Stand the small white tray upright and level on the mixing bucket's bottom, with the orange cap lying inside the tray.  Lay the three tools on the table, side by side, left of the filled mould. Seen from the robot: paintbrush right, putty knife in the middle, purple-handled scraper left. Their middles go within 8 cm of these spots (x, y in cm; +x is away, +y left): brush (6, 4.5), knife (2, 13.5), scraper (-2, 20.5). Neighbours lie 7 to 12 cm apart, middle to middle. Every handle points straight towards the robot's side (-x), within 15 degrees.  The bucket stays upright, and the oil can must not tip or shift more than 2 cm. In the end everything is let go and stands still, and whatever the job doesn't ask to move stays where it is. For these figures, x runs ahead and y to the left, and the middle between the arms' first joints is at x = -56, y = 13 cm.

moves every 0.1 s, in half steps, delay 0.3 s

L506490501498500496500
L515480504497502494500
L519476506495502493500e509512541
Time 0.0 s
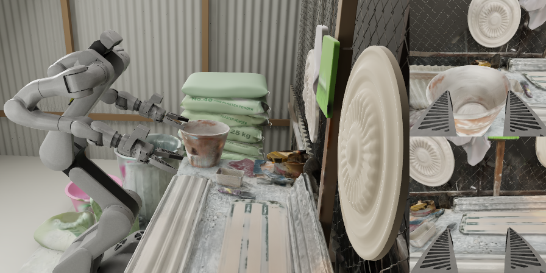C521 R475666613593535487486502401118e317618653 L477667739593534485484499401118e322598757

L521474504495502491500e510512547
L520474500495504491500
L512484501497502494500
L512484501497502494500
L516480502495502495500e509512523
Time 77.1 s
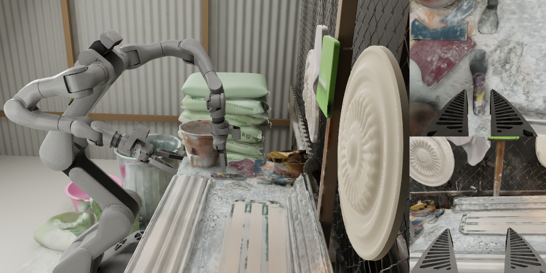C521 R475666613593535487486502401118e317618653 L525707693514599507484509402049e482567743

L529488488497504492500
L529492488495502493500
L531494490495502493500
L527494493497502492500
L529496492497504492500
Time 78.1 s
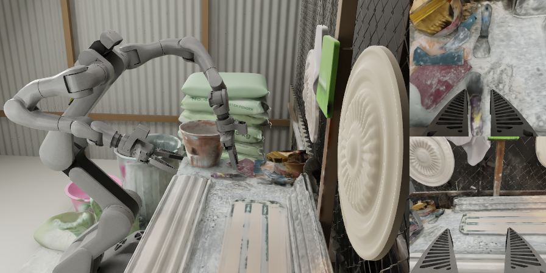C521 R475666613593535487486502401118e317618653 L538702689526597500479506402050e482566744

L528500495497502492500
L530500494497502492500
L531500492497504492500
L527500493499502494500
L525500493499502494500
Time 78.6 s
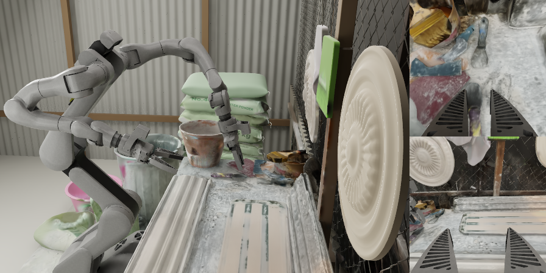C521 R475666613593535487486502401118e317618653 L544702686532595497477505403050e482567743

L527500493497504492500
L529500492497504492500
L530500494497502492500
L525500493497502492500
L525500493497502492500
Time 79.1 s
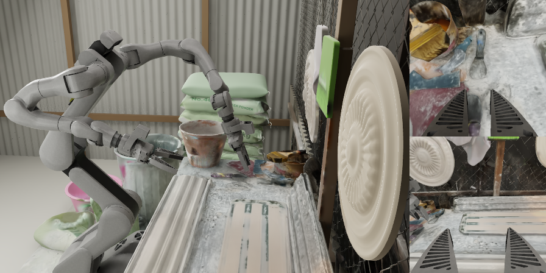C521 R475666613593535487486502401118e317618653 L551702684538592494474504404050e482568742

L527500493497502492500
L529500492499502492500
L529502492499502492500
L527502491497502492500
L525502493497502494500
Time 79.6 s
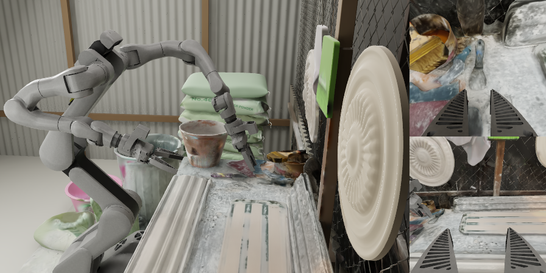C521 R475666613593535487486502401118e317618653 L558702682544589491472504404050e482569742

L523500493497502494500
L522500495499502494500
L520500496499502494500
L519500494499502494500
L517502494497502494500
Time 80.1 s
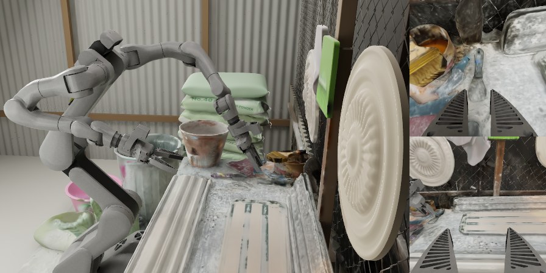C521 R475666613593535487486502401118e317618653 L564702681548587488470504405050e483571741

L516502496
L512500499
L510500499500500496500
L508500497e503510506
L508502497500502498500
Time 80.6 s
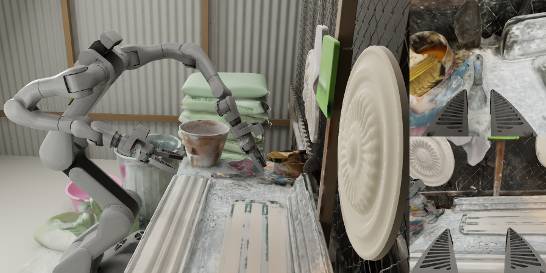C521 R475666613593535487486502401118e317618653 L569701679551585487469504405050e483573740

L508504501500502498500
L510502499
L510500499500500496500
L510500499
L508502497
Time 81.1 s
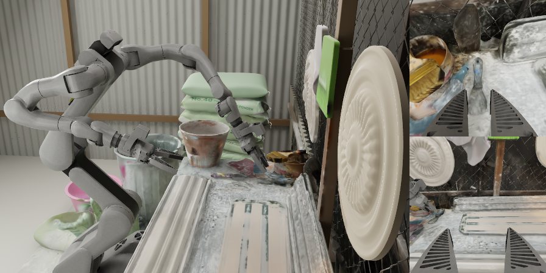C521 R475666613593535487486502401118e317618653 L571702678553583485468504405050e483574740

L510502497500500498500
L510502497500502496500
L510500497
L510500497
L506500497500500498500
